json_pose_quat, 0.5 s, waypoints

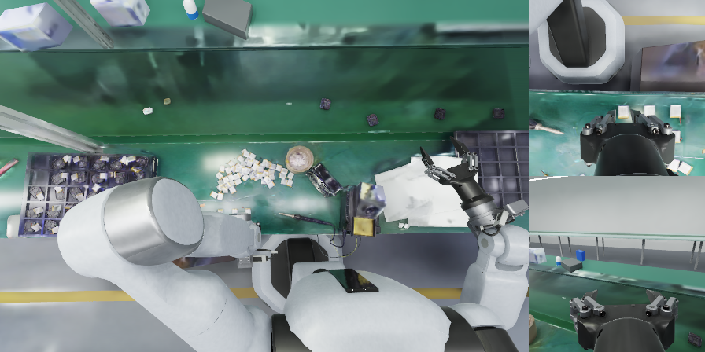R 420 -318 251, 93 27 -25, 28 -96 0, 90. L 199 232 15, 0 0 -100, 0 100 0, 28. Camera 280 170 931, 11 -1 -99, -6 -100 0
{"right": {"position": [0.420, -0.318, 0.251], "rotation": [0.084, -0.783, -0.113, -0.605], "gripper": 0.090}, "left": {"position": [0.199, 0.232, 0.015], "rotation": [0.002, -0.001, -1.000, -0.001], "gripper": 0.028}}

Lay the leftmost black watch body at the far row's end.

{"right": {"position": [0.448, -0.295, 0.233], "rotation": [0.100, -0.795, -0.144, -0.581], "gripper": 0.061}, "left": {"position": [0.203, 0.243, 0.055], "rotation": [0.004, -0.002, -1.000, -0.001]}}
